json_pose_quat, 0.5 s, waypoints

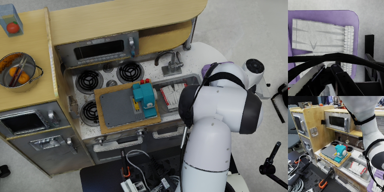R 498 -372 70, 0 -1 -100, -100 3 0, 42. Camera -21 131 1462, 41 -8 -91, -19 -98 0
{"arm": {"position": [0.498, -0.372, 0.070], "rotation": [0.003, 0.696, -0.718, 0.001], "gripper": 0.042}}

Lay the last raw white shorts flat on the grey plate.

{"arm": {"position": [0.501, -0.373, 0.035]}}
